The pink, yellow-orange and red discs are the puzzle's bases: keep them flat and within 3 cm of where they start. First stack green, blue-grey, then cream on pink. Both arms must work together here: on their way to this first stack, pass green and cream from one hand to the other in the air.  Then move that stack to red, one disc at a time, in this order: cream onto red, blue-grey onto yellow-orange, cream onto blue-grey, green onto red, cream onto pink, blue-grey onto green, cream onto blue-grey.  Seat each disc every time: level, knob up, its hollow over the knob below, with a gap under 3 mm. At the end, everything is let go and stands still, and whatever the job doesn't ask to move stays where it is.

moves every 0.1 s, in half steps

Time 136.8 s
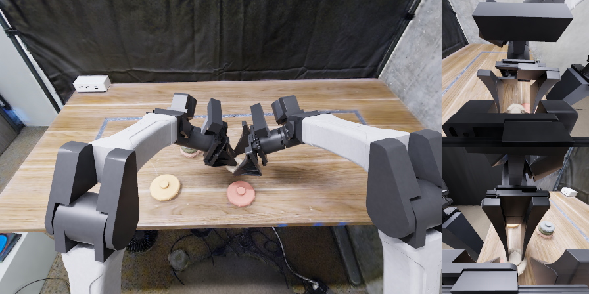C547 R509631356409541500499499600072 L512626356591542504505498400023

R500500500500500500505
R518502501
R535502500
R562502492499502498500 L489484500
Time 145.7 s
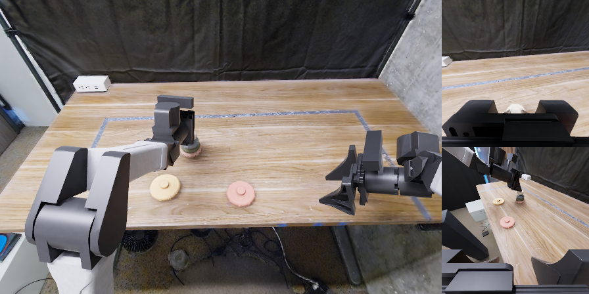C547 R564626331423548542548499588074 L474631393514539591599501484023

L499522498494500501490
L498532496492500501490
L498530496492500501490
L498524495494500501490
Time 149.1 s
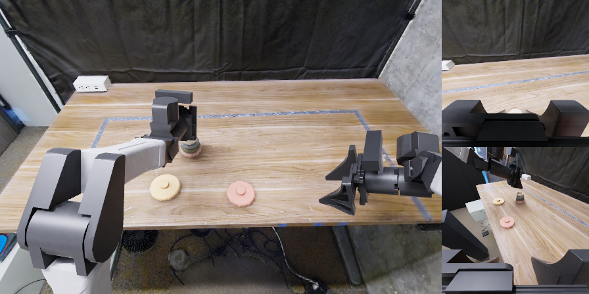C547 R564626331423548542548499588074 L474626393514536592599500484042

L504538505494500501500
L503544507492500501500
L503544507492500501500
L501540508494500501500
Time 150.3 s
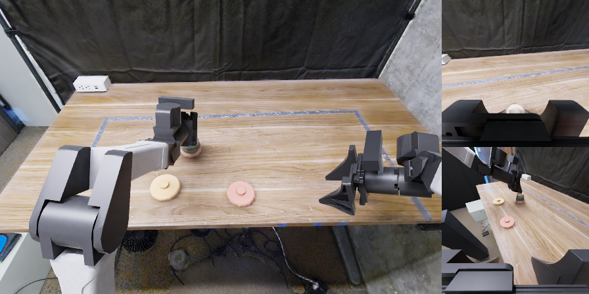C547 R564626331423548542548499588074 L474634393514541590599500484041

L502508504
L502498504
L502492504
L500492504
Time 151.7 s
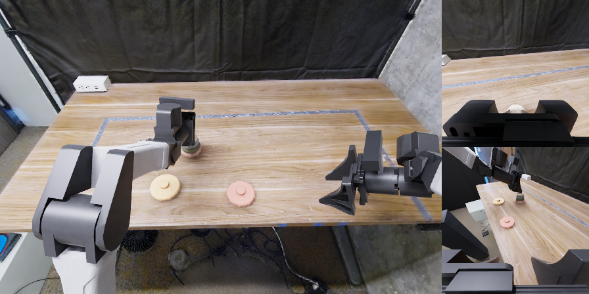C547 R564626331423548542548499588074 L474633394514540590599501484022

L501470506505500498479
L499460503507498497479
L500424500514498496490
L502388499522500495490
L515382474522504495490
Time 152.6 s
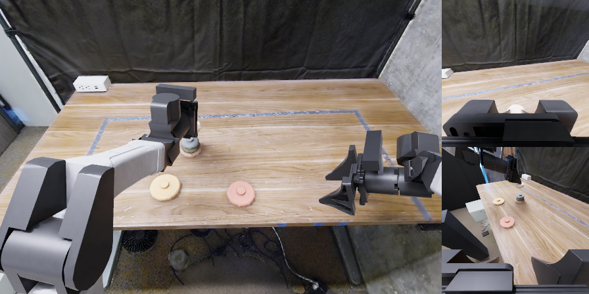C547 R564626331423548542548499588074 L480617386520530593598501479022

L550506412496518500490
L536496434500512500490
L536484438502512499490
L539476435505514498490
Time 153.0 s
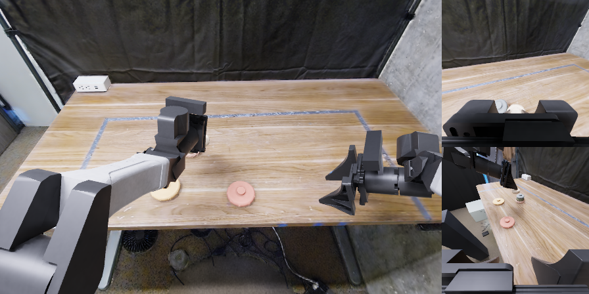C547 R564626331423548542548499588074 L486620376526534590596501472022

L543480419504516498490
L537482435504514498490
L539482435504514498490
L538486433502514499490
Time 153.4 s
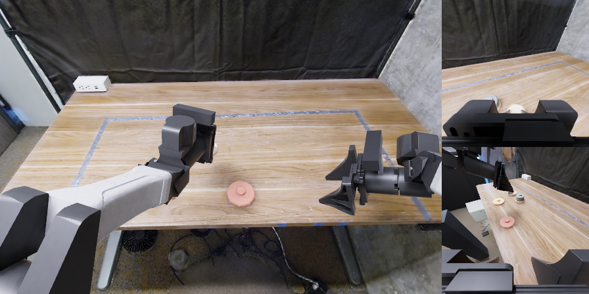C547 R564626331423548542548499588074 L493620366533534588593500464022

L541494416500516500490
L534490434500512500490
L533494432500512500490
L533500431500512500490
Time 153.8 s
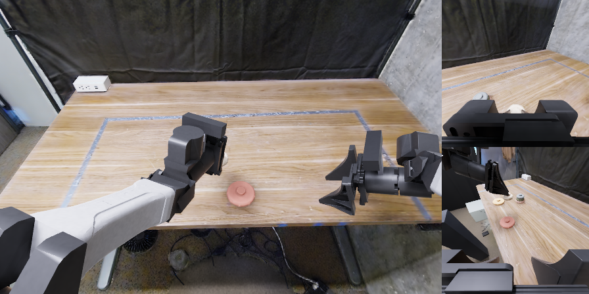C547 R564626331423548542548499588074 L500620356540535585590500457022

L537508416498514501490
L528502435498510501490
L527510442500508500490
L523522448500506500490
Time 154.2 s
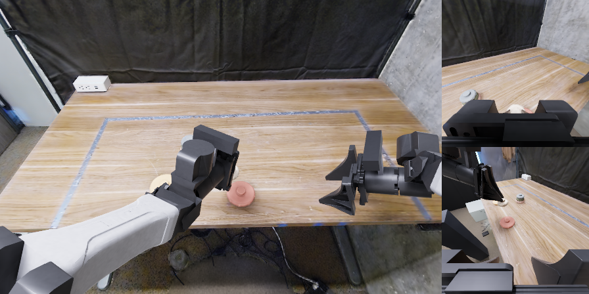C547 R564626331423548542548499588074 L507622347547536581586500449022

L519536445498506501490
L515540460
L508532479
L502526495505498496490
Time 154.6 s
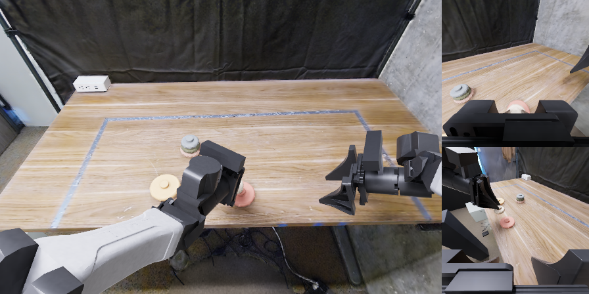C547 R564626331423548542548499588074 L510628341550537578584501446022

L500532496
L501530493
L499526494
L500520496
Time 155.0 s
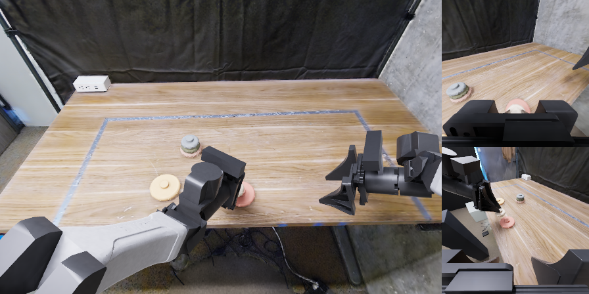C547 R564626331423548542548499588074 L510632341550537579584501446022

L498522496
L497526493
L497528493
L496522491
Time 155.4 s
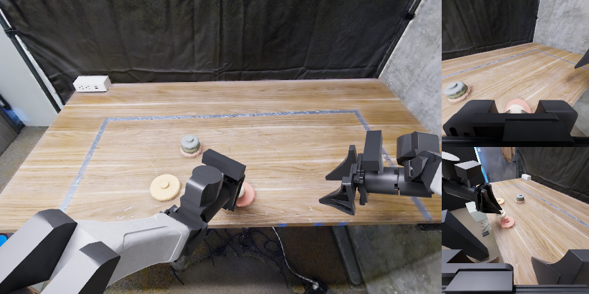C547 R564626331423548542548499588074 L511634342550536579584501446022

L497514493
L494508492
L494508492
L493510490
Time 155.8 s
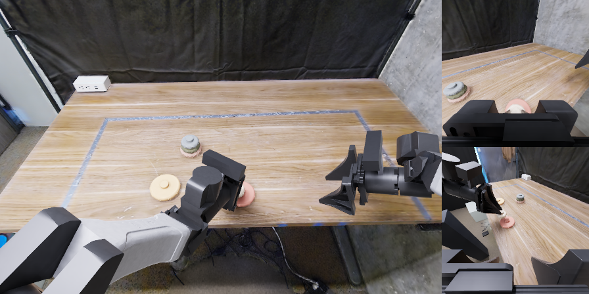C547 R564626331423548542548499588074 L511634342550535579584501446022

L493512490
L496510491
L498504495
hold
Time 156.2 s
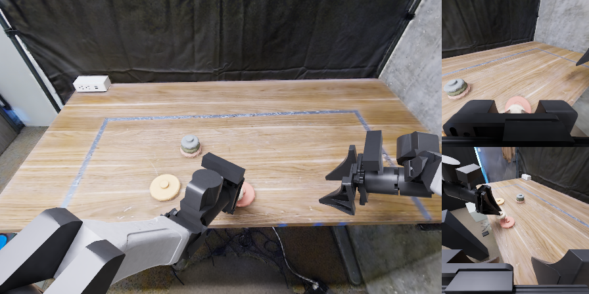C547 R564626331423548542548499588074 L510636341549537579585501447022

hold
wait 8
L508498507
L513500514
L521502523500502500490
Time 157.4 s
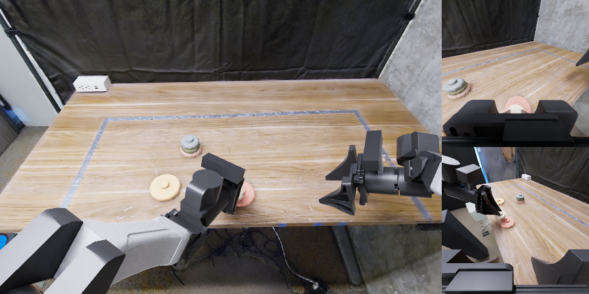C547 R564626331423548542548499588074 L510636341549537579585501447022

L526504530
L525504526
L523504522
L520506520
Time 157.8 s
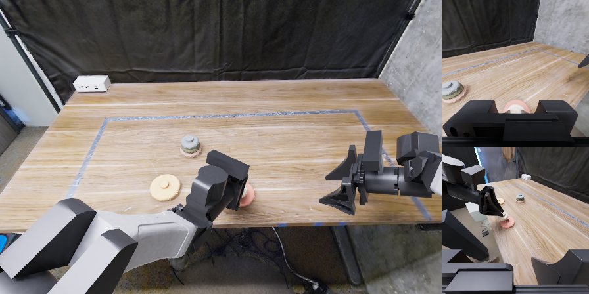C547 R564626331423548542548499588074 L513637343550537579584501446022

L520506524
L516506521
L514510518498502501490
L514514516
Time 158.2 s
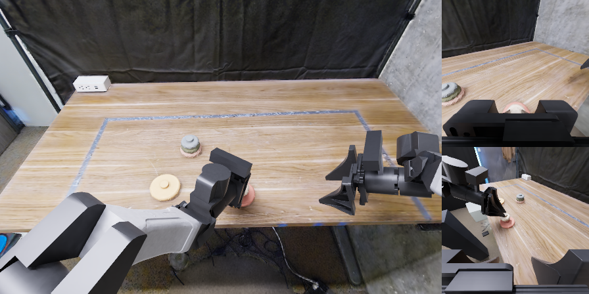C547 R564626331423548542548499588074 L515637345550537578584501446022

L513516514496502502490
L509514511
L509506511
L507504510
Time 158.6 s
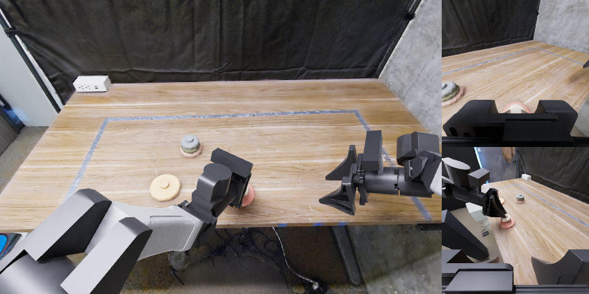C547 R564626331423548542548499588074 L515639346550538578584501446022

L507504510
L506506508
L505508506
L503508501
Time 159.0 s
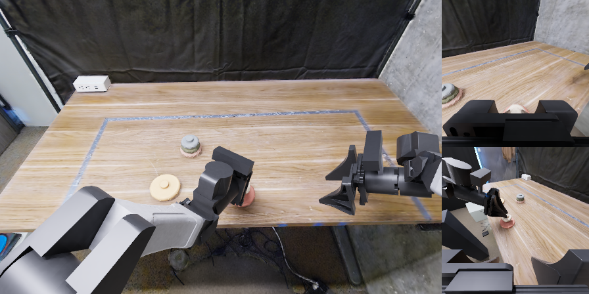C547 R564626331423548542548499588074 L516638347550537578584501446022

L499508498
L499506498
L499504498
L499504498
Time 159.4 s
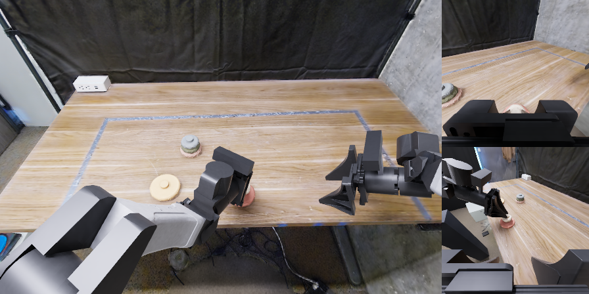C547 R564626331423548542548499588074 L516639347550538578584500446022

hold
hold
hold
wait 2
L501508502
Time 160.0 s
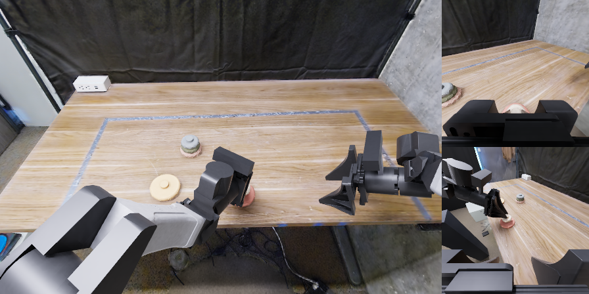C547 R564626331423548542548499588074 L516639347550539578584500446022

L501516502497500503490
L501522502
L501520502497500503490
L500512500
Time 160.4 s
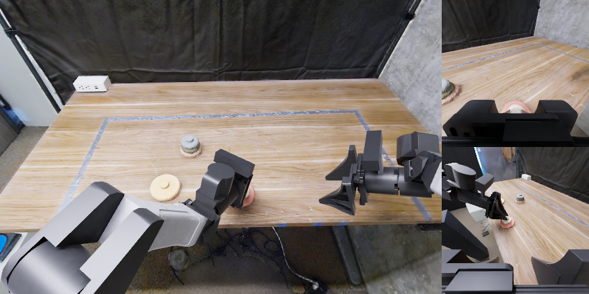C547 R564626331423548542548499588074 L516643347549541577584500446022

L500506500
L498508501
L497508499
L500500500500500500520
L501494502502500499520
L501480502505500498527
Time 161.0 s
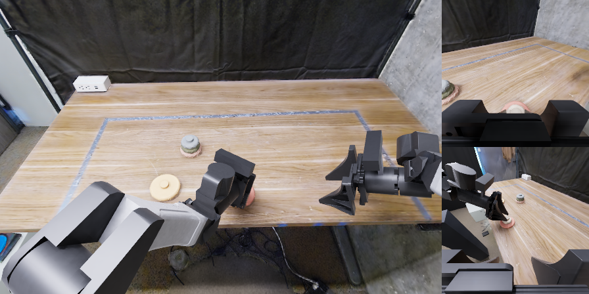C547 R564626331423548542548499588074 L516643347549541577584500446043

L501464502507500497508
L500430504516498491500
L502398505522498486500
L487376521524494485500
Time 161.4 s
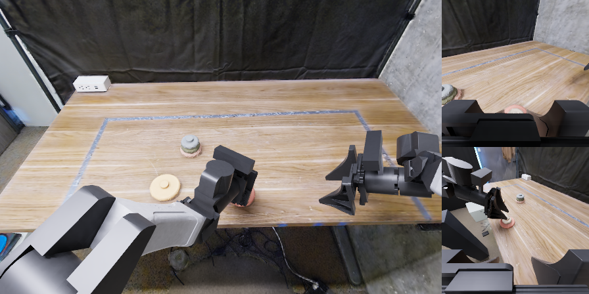C547 R564626331423548542548499588074 L517636347551536578584500446049

L470376535521490488500
L450414551509486496500
L434450563498482501500
L428480559490482507500
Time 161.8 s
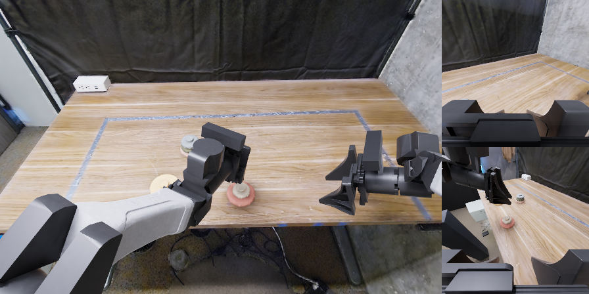C547 R564626331423548542548499588074 L511621357546528584588500452049

L428500554484482509500
L431514553481484511500
L431524553479484512500
L429532552476484511500
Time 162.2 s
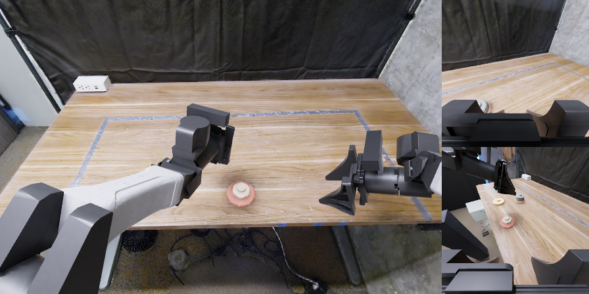C547 R564626331423548542548499588074 L500619368537533587592500461049

L428530550476484511500
L429524552476484511500
L429522552478484510500
L429522552478484510500
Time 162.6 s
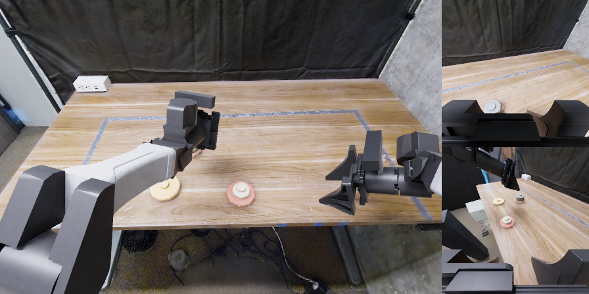C547 R564626331423548542548499588074 L490619379528541587595499470049

L428524550476484511500
L428530550475484509500
L427534548475482509500
L432536539477484508500
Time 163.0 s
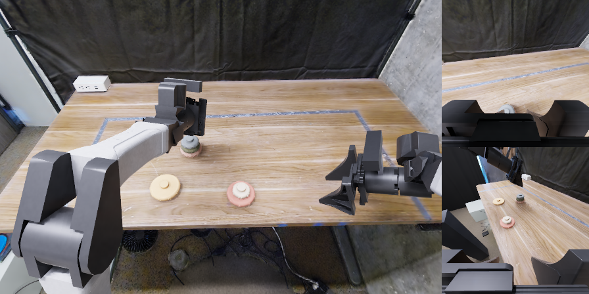C547 R564626331423548542548499588074 L480620390519548585598499478049

L445556529479486507500
L458568519481488506500
L473564508485492505500
L483560501489494505500
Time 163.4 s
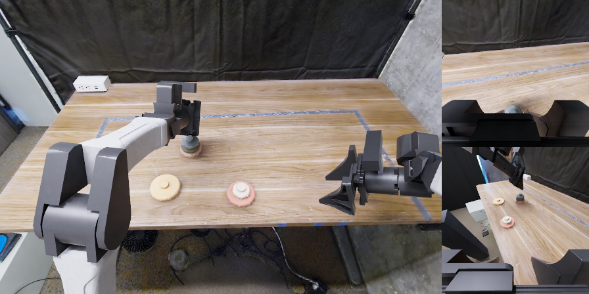C547 R564626331423548542548499588074 L476628393516555582598499482049

L487548501494496505500
L488538503
L490538502
L491532504
